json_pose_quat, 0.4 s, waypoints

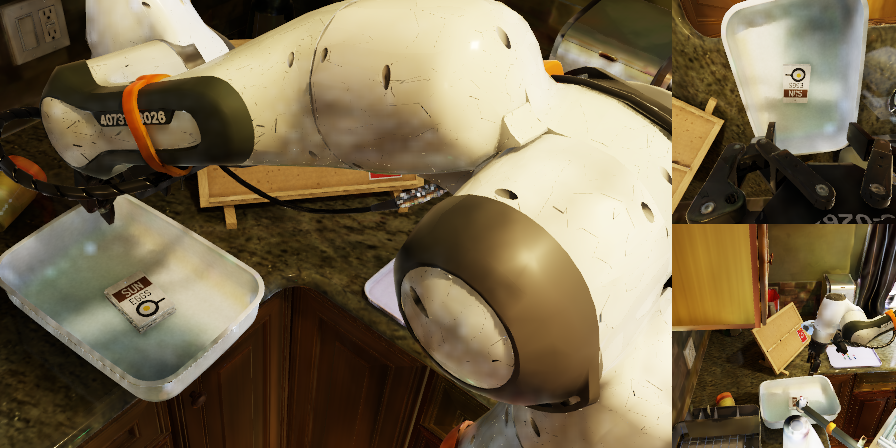R 405 377 241, 15 14 -98, -69 73 0, 75. Camera -255 192 837, 73 -8 -68, -4 -100 8
{"arm": {"position": [0.405, 0.377, 0.241], "rotation": [0.097, -0.367, 0.924, 0.039], "gripper": 0.075}}

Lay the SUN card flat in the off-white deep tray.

{"done": true}
